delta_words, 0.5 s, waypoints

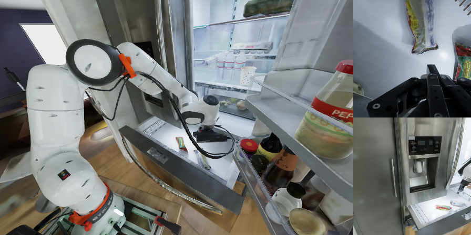R 105 574 564, -6 96 27, -100 -6 1, 0. Camera 535, -6 56 83, 99 10 0

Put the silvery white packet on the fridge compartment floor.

R down 40 near 11 tipnear 3 ccw 4 tipright 1 open 43
